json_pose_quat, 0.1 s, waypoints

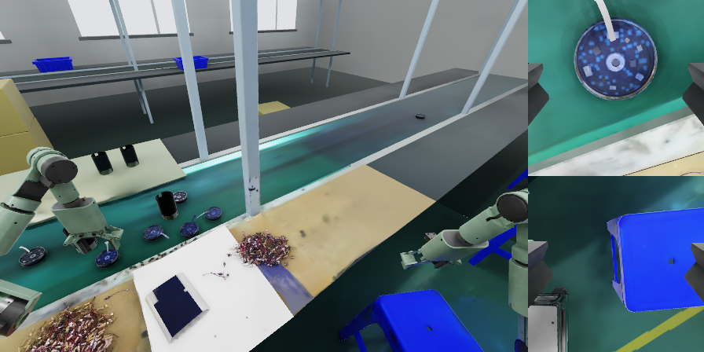R 497 -457 49, 28 -1 -96, 2 -100 2, 75. L 554 508 40, 0 0 -100, 16 -99 0, 75. Base. Camera 102 1 648, 81 0 -58, 0 -100 0
{"right": {"position": [0.497, -0.457, 0.049], "rotation": [0.006, 0.990, 0.013, 0.141], "gripper": 0.075}, "left": {"position": [0.554, 0.508, 0.040], "rotation": [0.000, 0.997, 0.080, -0.001], "gripper": 0.075}, "base": [0.000, 0.000, 0.000]}

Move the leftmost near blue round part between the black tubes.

{"right": {"position": [0.497, -0.456, 0.049]}, "left": {"position": [0.554, 0.508, 0.027], "rotation": [-0.001, 0.997, 0.078, 0.000]}, "base": [0.000, 0.000, 0.001]}
